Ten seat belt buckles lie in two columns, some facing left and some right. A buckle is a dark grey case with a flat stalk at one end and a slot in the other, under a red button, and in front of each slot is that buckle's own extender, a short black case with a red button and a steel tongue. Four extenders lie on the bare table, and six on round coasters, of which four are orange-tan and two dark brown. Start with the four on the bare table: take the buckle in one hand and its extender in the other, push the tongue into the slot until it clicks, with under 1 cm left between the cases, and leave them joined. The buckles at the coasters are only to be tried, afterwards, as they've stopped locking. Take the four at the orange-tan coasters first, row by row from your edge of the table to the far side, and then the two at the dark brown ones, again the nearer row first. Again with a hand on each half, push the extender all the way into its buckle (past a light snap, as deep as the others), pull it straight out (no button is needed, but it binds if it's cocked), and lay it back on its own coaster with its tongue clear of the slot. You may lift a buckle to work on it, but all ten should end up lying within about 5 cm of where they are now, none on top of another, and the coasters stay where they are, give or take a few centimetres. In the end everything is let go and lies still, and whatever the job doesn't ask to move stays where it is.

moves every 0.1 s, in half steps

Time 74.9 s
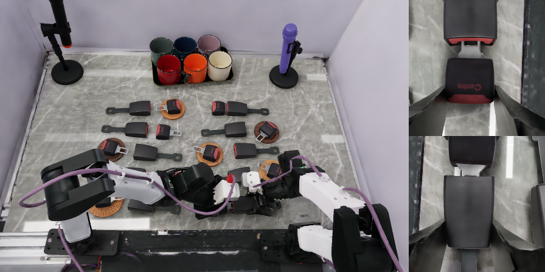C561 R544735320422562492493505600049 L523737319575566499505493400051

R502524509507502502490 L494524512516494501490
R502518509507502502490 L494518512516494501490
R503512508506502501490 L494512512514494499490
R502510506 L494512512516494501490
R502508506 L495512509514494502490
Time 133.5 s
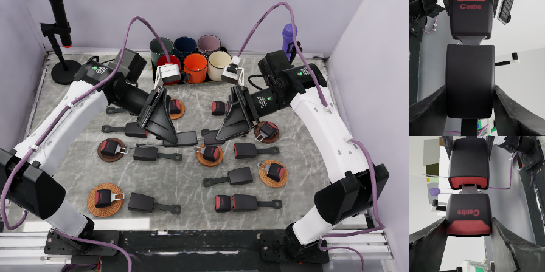C561 R514651334407519469506592539051 L493653331590514459496409459049

R492504503501496502490 L508504504502500499490
R490504503502494503490 L512504506506502498490
R484504502504494505490 L515504506509504495490
R481502502504492505490 L518504507512506493490
R478502502505492506490 L521504507514506492490
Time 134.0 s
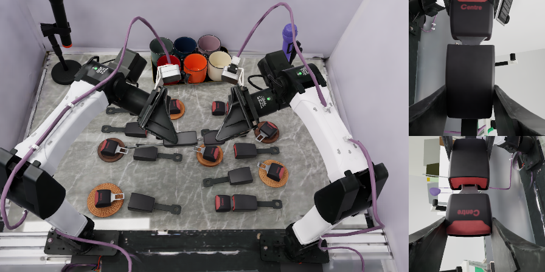C561 R514651334407519469506592539051 L494653331590514459497408461049

R478502502506490508490 L521504507515506491490
R476502501506490508490 L522502506517506489490
R476502501506490508490 L523502507519508488490
R476502501506490508490 L523502507519508488490
R476502501506490508490 L522502506519508488490
